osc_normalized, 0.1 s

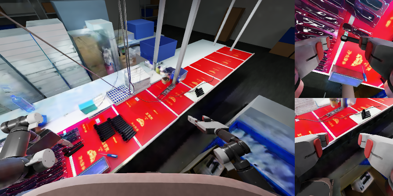R 543 -416 202, 76 -1 -65, -1 -100 -1, 106. L 301 651 87, 0 0 -100, 86 -51 0, 106. Base. Camera 79 2 940, 69 0 -73, 0 -100 0

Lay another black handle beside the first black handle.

[0.000, 0.000, 0.000, 0.000, 0.000, 0.000, -1.00, 0.025, -0.030, -0.001, 0.002, 0.001, -0.021, -1.00, 0.000, 0.000, 0.001]
